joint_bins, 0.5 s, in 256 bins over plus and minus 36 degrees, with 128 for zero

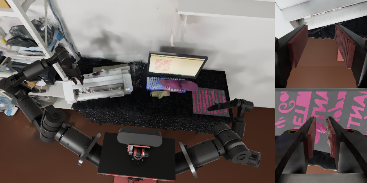R joints -113 70 143 -111 55 97 -19, 423 -582 26, 25 6 -97, 22 -98 0, 15. L joints 26 18 -41 -100 -95 95 -50, 442 483 261, 0 0 -100, -1 -100 0, 39. Camera -160 6 1352, 46 3 -89, 9 -100 2

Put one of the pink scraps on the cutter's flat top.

126 127 132 125 131 132 129 30 128 128 128 128 128 128 128 120
